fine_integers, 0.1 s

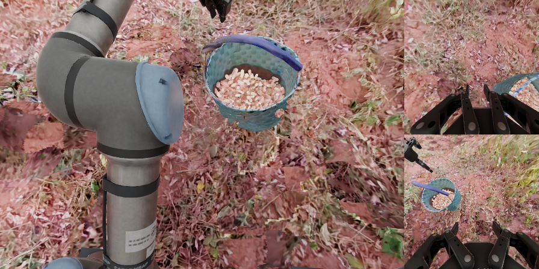R 373 -360 485, 51 2 -86, 2 -100 -1, 88. L 821 25 295, 17 -22 -96, -63 -77 7, 41. Camera 75 6 813, 47 6 -88, 8 -100 -3
37302,-36005,48530,-30149,-195,-8196,8758,82079,2469,29507,27953,-9874,3583,4074

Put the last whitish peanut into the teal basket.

37303,-36005,48529,-30149,-195,-8196,8760,89150,10878,24798,28224,-8369,4825,4087
